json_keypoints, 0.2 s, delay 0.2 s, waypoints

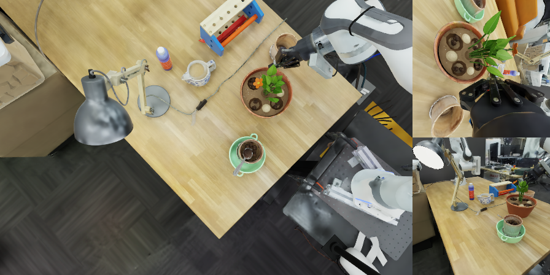R 609 -86 200, 41 58 -70, 61 40 69, 0. Camera 578 331 1051, 6 -7 -100, -77 -64 0
{"arm": {"points": [559.6, -156.4, 284.2, 602.4, -90.4, 193.0, 614.7, -82.4, 206.8]}}

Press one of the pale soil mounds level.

{"arm": {"points": [577.0, -160.4, 268.6, 593.5, -96.9, 167.6, 609.2, -89.1, 177.1]}}
